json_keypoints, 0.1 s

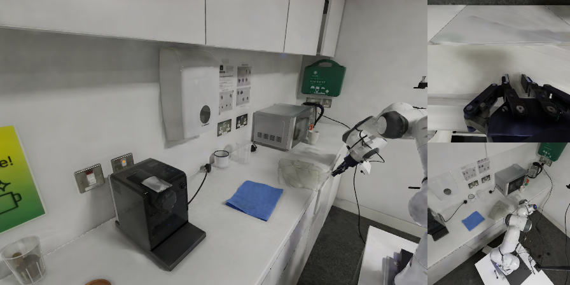R 398 -614 -82, 52 2 -85, -4 100 0, 31. Camera 226 789 590, 61 -71 -36, -76 -65 0
{"arm": {"points": [334.6, -616.8, 20.0, 398.6, -639.9, -82.0, 396.5, -589.0, -82.2]}}

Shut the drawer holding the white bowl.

{"arm": {"points": [349.1, -629.3, 18.4, 415.0, -653.1, -82.2, 413.9, -602.5, -82.2]}}
